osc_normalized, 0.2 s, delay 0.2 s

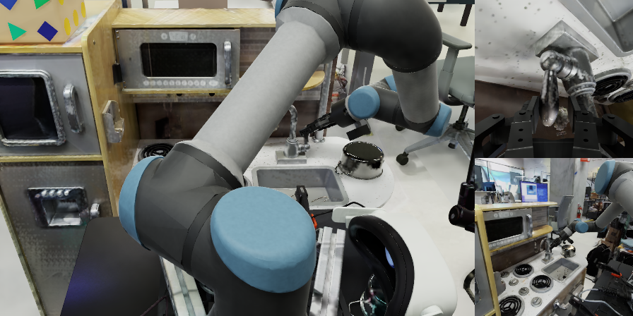R 761 -212 94, 38 66 -64, -73 64 23, 30. Camera -354 47 726, 84 -4 -55, -3 -100 1

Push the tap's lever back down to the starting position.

[0.005, 0.000, -0.002, 0.007, 0.012, -0.012, 0.29]
